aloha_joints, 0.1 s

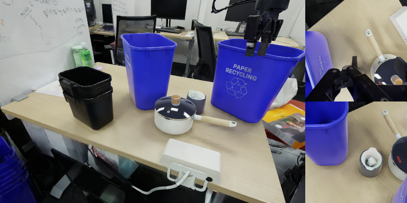R joints 3 -13 -9 -129 5 110 0, 450 -22 327, -8 11 -99, 14 99 10, 63. Camera 265 527 459, 65 -54 -54, -62 -78 3
[0.061, -0.231, -0.155, -2.258, 0.083, 1.926, 0.004, 0.72]

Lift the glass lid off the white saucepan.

[0.091, -0.116, -0.101, -2.244, 0.085, 2.099, 0.129, 0.68]
